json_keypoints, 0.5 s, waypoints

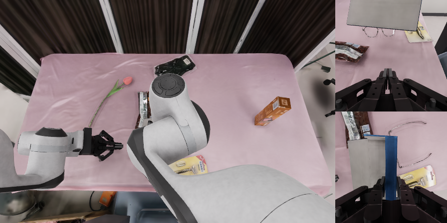R 396 -4 203, -2 -1 -100, -9 -100 1, 19. L 369 197 71, 15 -81 -57, -99 -16 -3, 2. Camera 197 -8 866, 40 1 -92, 6 -100 2
{"right": {"points": [398.8, -3.2, 323.3, 398.1, 15.7, 203.2, 394.6, -23.5, 203.5]}, "left": {"points": [351.3, 294.6, 139.1, 358.3, 195.6, 70.6, 380.5, 199.2, 71.4]}}

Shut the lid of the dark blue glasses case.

{"right": {"points": [382.8, 65.3, 313.3, 382.6, 75.4, 193.3, 381.7, 55.4, 193.3]}, "left": {"points": [334.3, 361.8, 152.5, 335.2, 265.0, 80.9, 355.1, 267.1, 81.1]}}
